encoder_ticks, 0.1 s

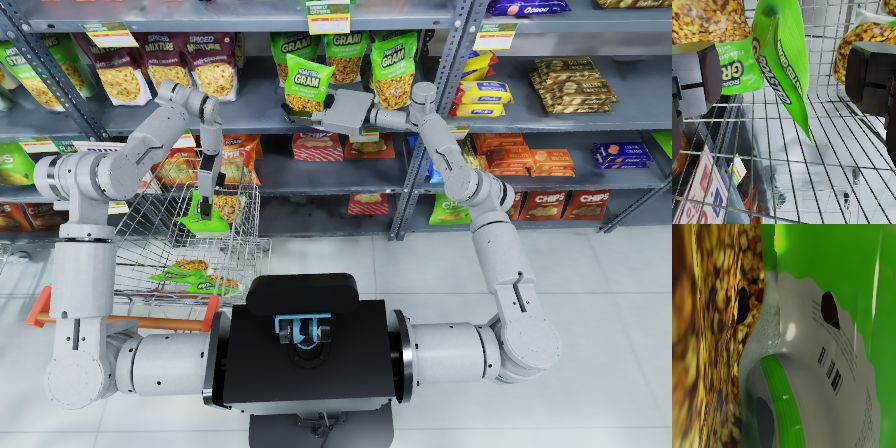R joints -3 91 120 8 -123 -61 81, 837 79 70, 39 91 -13, 92 -39 0, 33. L joints 155 -92 -100 -42 25 -76 -98, 586 361 -154, 2 27 -96, -99 12 1, 96. Camera -146 -30 928, 51 -3 -86, -4 -100 1
2012,3087,3409,2134,644,1349,2967,33,3810,999,908,1568,2331,1187,933,96

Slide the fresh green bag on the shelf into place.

2011,3095,3409,2132,645,1361,2969,33,3810,999,908,1568,2331,1187,933,96
